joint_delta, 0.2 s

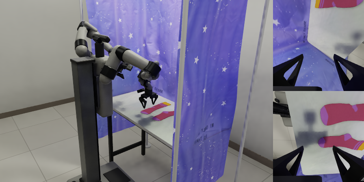R joints -56 64 -84 -137 -4 59 -46, 298 -140 110, 5 2 -100, 100 8 6, 89. L joints -129 54 -123 -135 74 46 18, 301 174 279, 59 15 -80, -76 -25 -60, 89. Camera -733 -1428 823, 55 76 -34, 81 -58 0

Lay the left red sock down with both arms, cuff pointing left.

R487472478512509509535489 L537434495530420473498488
